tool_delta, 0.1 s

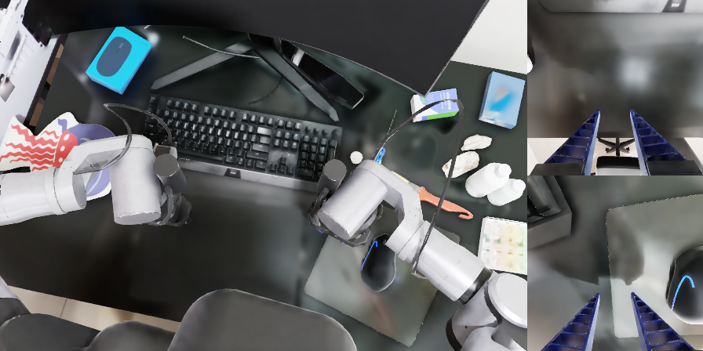R 145 1088 153, 1 100 0, 89 -1 -46, 45. L -190 1014 174, 1 100 0, 99 -1 -16, 45. Camera 1121, 0 97 25, 100 0 0

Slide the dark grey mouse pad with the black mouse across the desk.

R499500509500500500499 L500500500500500500499
